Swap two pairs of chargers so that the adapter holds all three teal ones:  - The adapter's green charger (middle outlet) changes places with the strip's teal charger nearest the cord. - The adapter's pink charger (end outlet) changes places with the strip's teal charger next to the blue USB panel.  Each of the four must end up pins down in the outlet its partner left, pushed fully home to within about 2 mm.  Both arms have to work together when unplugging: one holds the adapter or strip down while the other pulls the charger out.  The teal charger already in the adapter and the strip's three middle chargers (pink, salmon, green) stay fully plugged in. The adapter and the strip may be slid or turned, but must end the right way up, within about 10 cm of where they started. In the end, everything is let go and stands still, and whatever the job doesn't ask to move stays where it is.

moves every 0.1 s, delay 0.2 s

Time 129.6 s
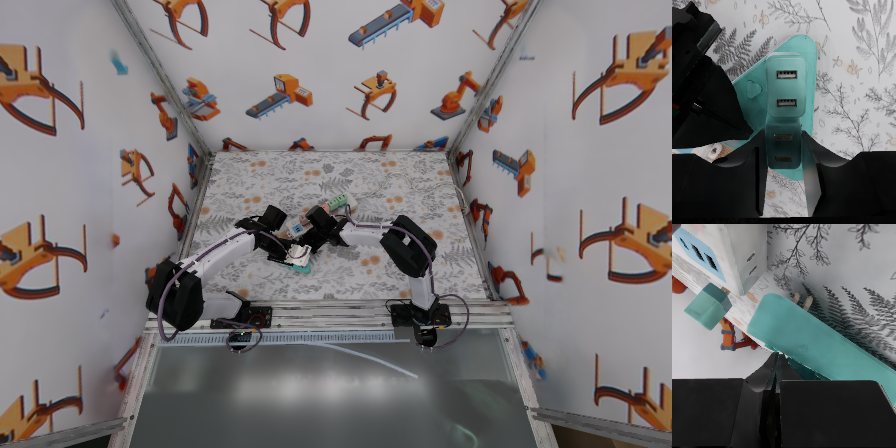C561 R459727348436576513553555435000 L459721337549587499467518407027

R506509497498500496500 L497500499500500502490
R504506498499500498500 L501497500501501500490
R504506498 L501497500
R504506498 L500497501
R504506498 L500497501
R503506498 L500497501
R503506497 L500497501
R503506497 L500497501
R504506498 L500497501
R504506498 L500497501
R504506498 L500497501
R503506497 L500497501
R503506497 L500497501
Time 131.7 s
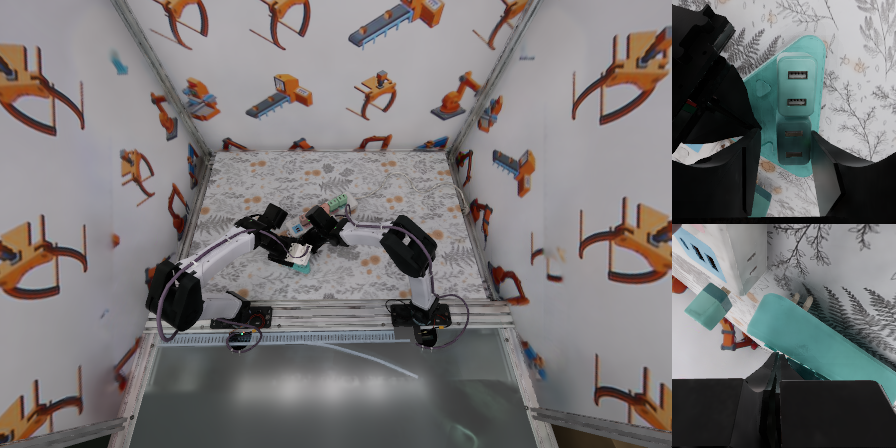C561 R459727348436576513553555435000 L459719338549587502467520408043

R504506498 L499503495
R503505497 L499498494
R503505498 L499493493
R503506498 L498481491
R504506498 L498471491
R503506498 L497462493499498499500
R503506497 L494461492497496500500
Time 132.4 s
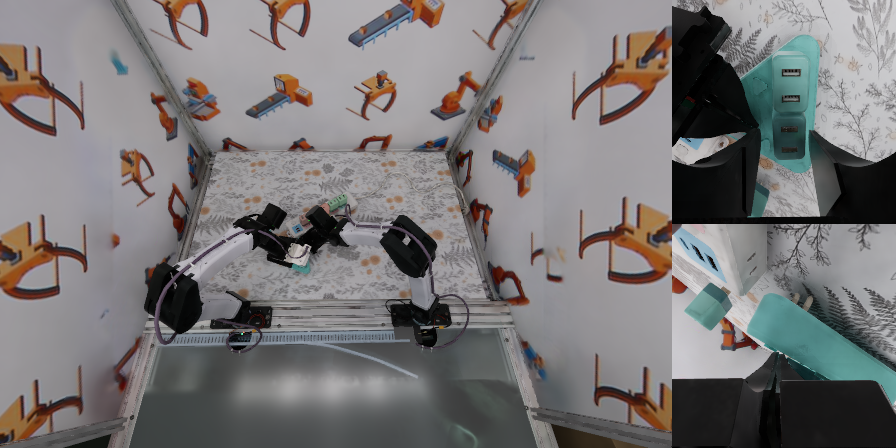C561 R459727348436576513553555435000 L459717337549587501466520408043

R503505497 L491469498495491501526
R503505498 L488477502493486502526
R504506498 L483491509491480502516
R504506498 L480499516490476502500
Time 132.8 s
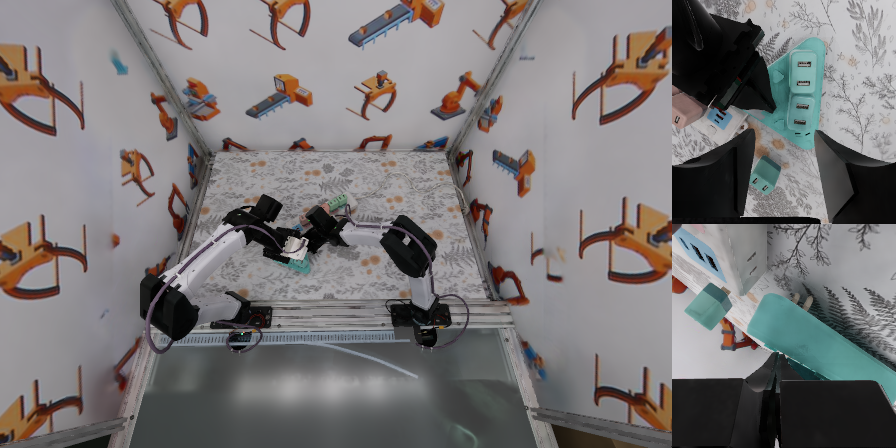C561 R459727348436576513553555435000 L459704338551586505469524408061

R504506498 L479505522489473502500
R504505498 L480506525489472502500
R503506497 L479506527490472502500
R503506497 L478505528492471501500
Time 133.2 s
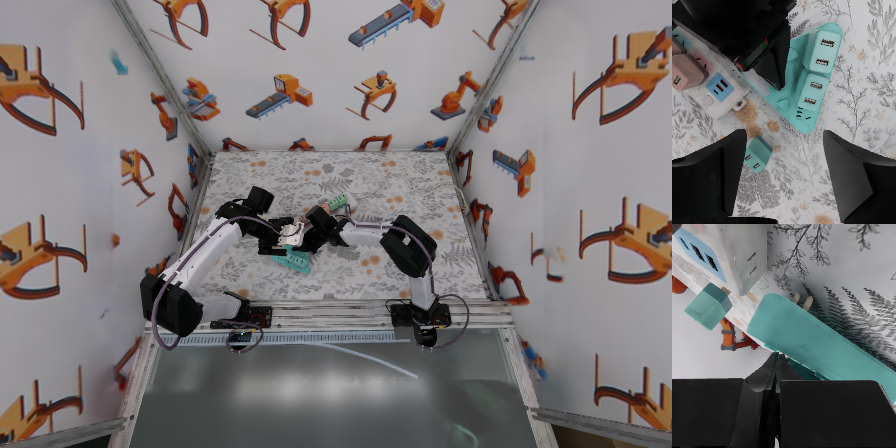C561 R459727348436576513553555435000 L454702342550586509486519403069

R503506497 L477505529493471501500
R504506498 L477505530493471500500
R504506498 L477505533495471500500
R504506498 L476505534496471499500
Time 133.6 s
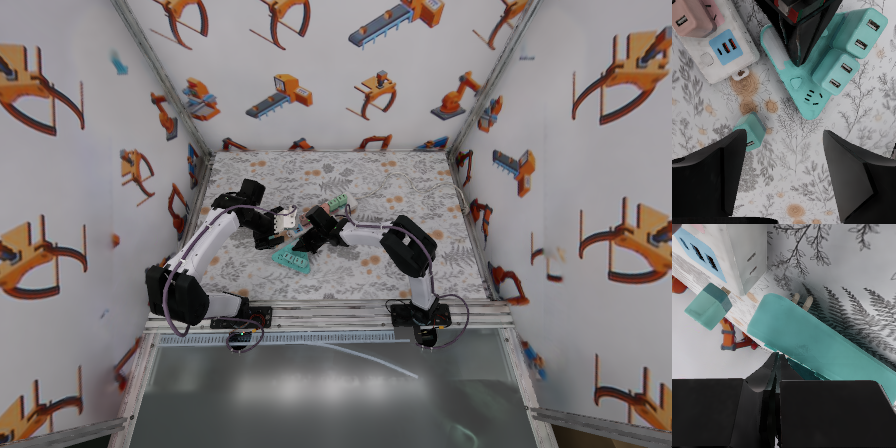C561 R459727348436576513553555435000 L447703349545588514514509401069

R503505497 L476508532496473499500
R503506498 L478510530497475499500
R504506498 L484509524498481500500
R504505498 L489512520499486500500
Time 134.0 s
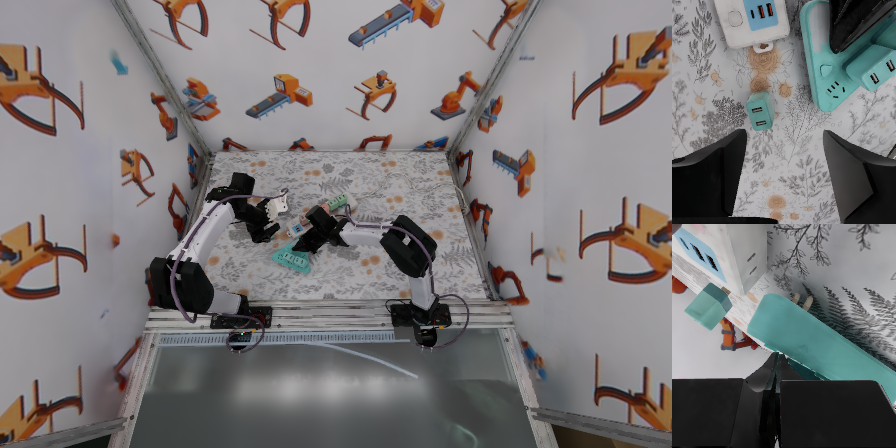C561 R459727348436576513553555435000 L440704356541589520539503408069

R503506497 L492514518500489500500
R503506497 L492517517500490500500
R503506497 L492519514500491500500
R504506498 L493521509499493500500
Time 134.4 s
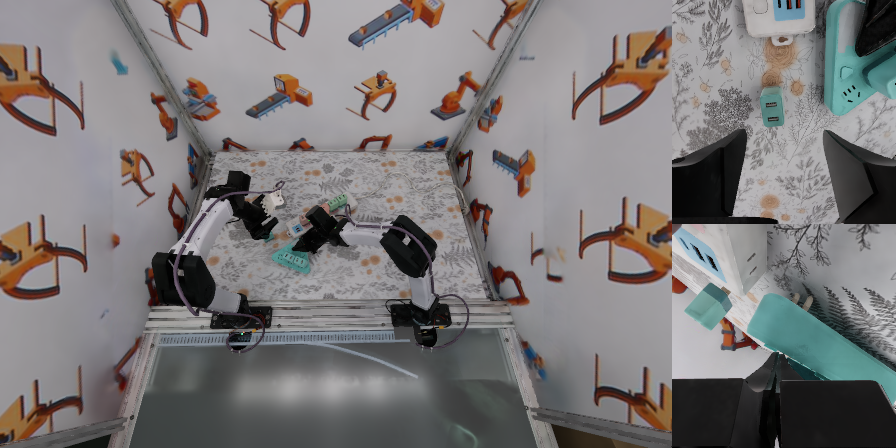C561 R459727348436576513553555435000 L437706359539589523548501412069

R504506498 L494521507498494501500
R504506498 L495520507498495501500
R503506498 L495521507499495501500
R503506498 L495520506499496501500
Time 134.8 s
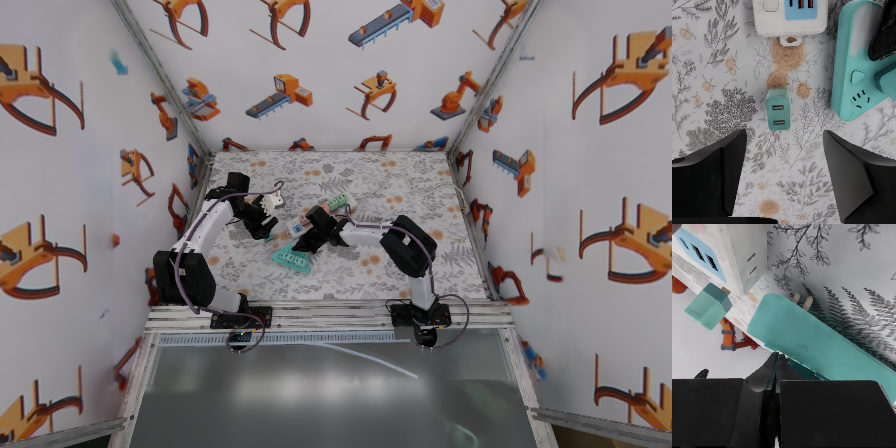C561 R459727348436576513553555435000 L436708361539589525552502414069

R503506498 L495517505498496500500
R503506498 L496513506499496500500
R503506498 L496512506499496500500
R504506498 L497512505499496500500
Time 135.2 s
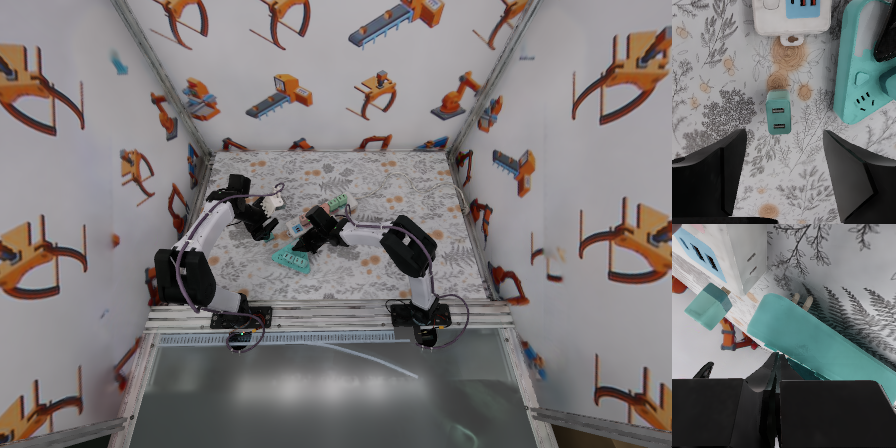C561 R459727348436576513553555435000 L436711361539589525552502415069

R503506497 L496512504498496500500
R503506497 L497510503498497501500
R503506497 L498506503
R504506498 L499502502
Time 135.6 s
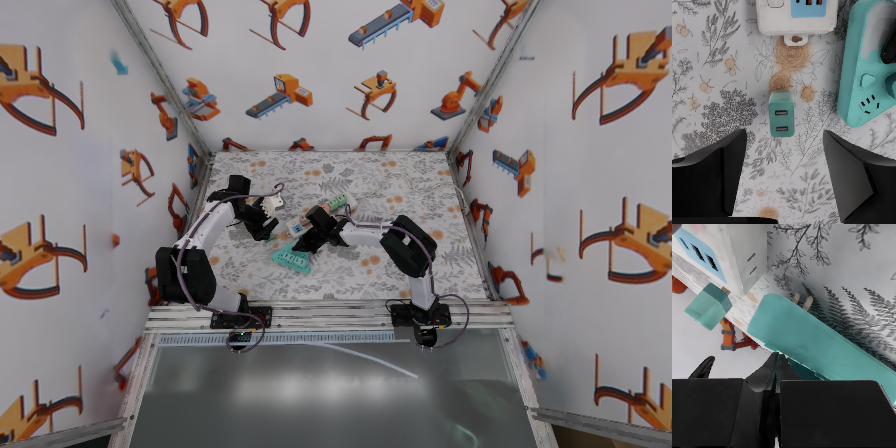C561 R459727348436576513553555435000 L435713362538589526554501416069

R504506498
R504505498
R504506498
R503506498
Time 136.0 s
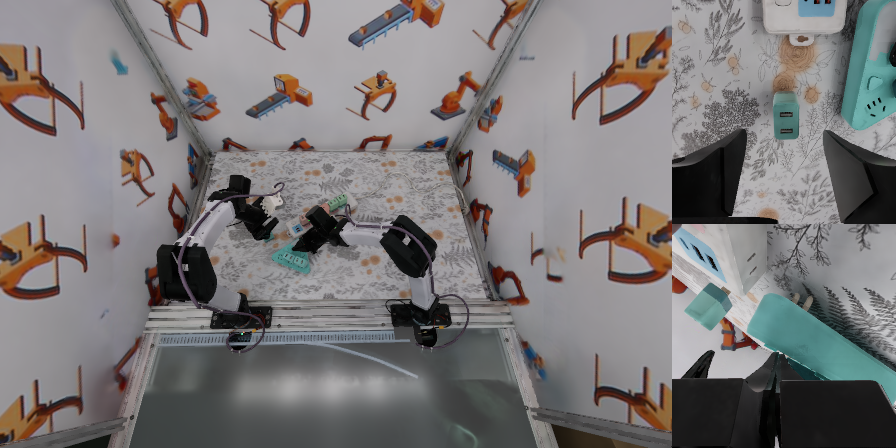C561 R459727348436576513553555435000 L435713363537589526555502416069

R503506498
R503506497 L500506498
R503505498 L500512498
R504506498 L500518498
R504506498 L500518501501500499500
R503506497 L500514504
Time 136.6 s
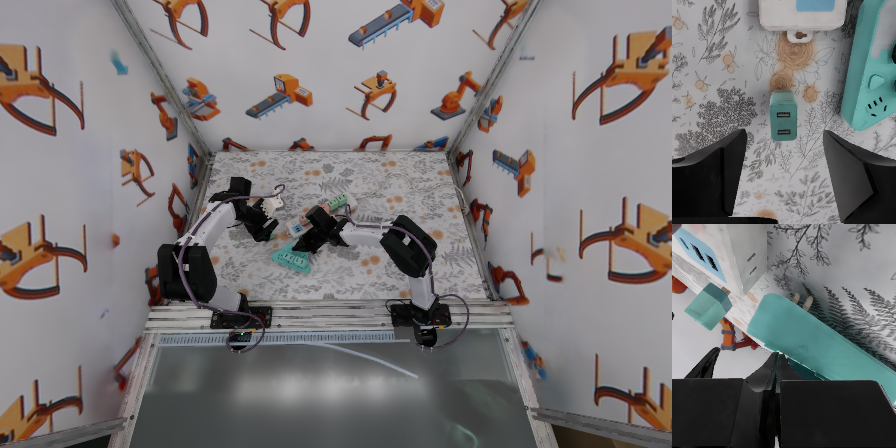C561 R459727348436576513553555435000 L435716362537590525555501417069

R503505497 L500510506
R504506498 L500507506
R504506498 L500507505
R503506498 L500507504
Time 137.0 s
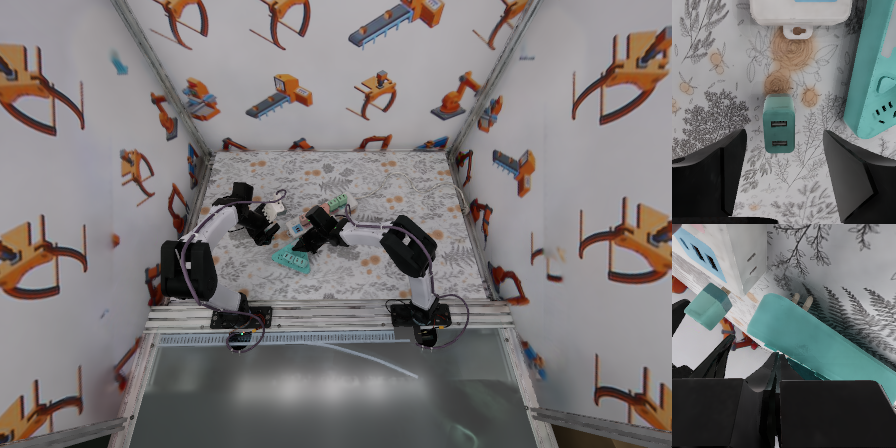C561 R459727348436576513553555435000 L435721361537590524555500417069

R503505497 L500507504
R503505498 L500507504
R504506498 L500505503
R504506498 L500503503
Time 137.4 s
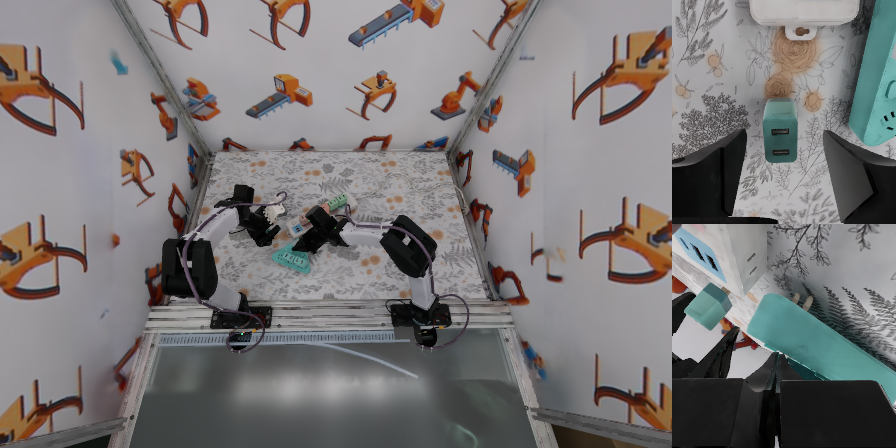C561 R459727348436576513553555435000 L435724361537590525555501417069

R503506498 L500500503
R503506497 L500499503
R503506497 L500499502
R503505498
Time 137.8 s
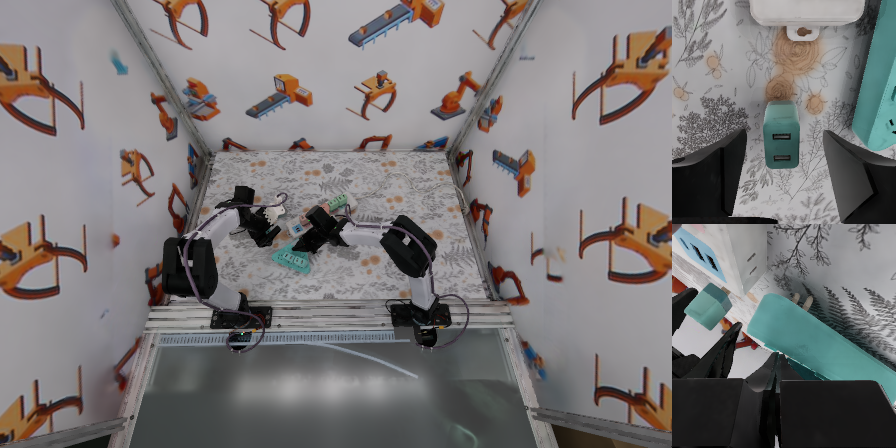C561 R459727348436576513553555435000 L435726362537590525555501417069

R504506498
R504506498
R503506498 L502500500
R503506497 L502500500
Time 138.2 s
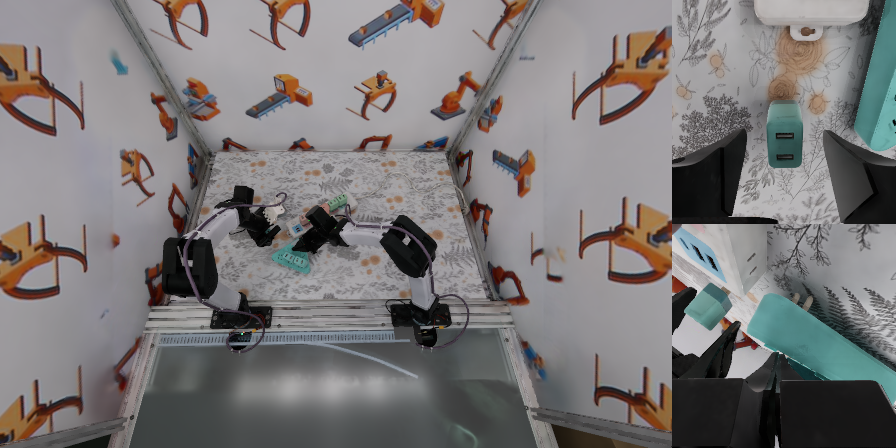C561 R459727348436576513553555435000 L434726362537589526556501417069

R503505497 L502500500
R503505498 L502500500
R504506498 L502500500
R504506498
R504506498
R503505498 L501499500500500500460
R503505497 L500499500500500500460
R503506497 L500499500500500500460
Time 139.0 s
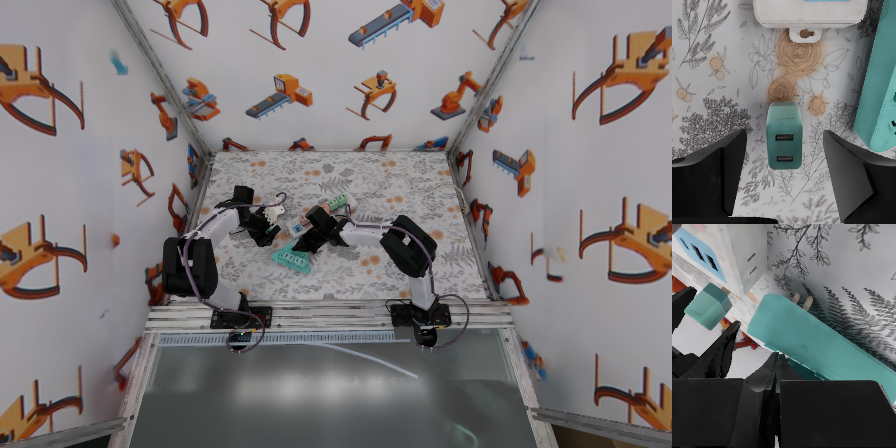C561 R459727348436576513553555435000 L435726362537589526555501417061

R504506498 L500499500500500500470
R504506498 L500500500500500500473
R503505498 L500500500500500500473
R503506497 L500500500500500500473
